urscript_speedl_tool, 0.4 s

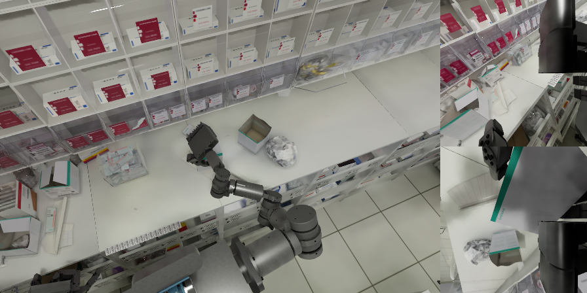R -59 1162 700, 49 87 9, -16 19 -97, 101, tips -100 -9 162, -172 -135 131, -143 -154 150, -51 -80 42, -35 -101 41. L -643 1163 144, -41 34 85, 90 0 44, 168, tips -105 4 160, -204 186 113, -182 211 113, -47 84 41, -29 104 40. Camera 1305, 0 85 53, 100 0 0

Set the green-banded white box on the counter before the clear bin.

speedl(in_tool([-0.022, 0.052, -0.021, 0.11, -0.04, -0.22]), a=5) # right
rq_move(113) # right
set_thumb([0.000, 0.000, 0.000]) # right
set_index([0.000, 0.000, 0.000]) # right
set_middle([0.000, 0.000, 0.000]) # right
set_ring([0.000, 0.000, 0.000]) # right
set_little([0.000, 0.000, 0.000]) # right
speedl(in_tool([0.000, 0.000, 0.000, 0.00, 0.00, 0.00]), a=5) # left
rq_move(0) # left
set_thumb([0.000, 0.000, 0.000]) # left
set_index([0.000, 0.000, 0.000]) # left
set_middle([0.000, 0.000, 0.000]) # left
set_ring([0.000, 0.000, 0.000]) # left
set_little([0.000, 0.000, 0.000]) # left
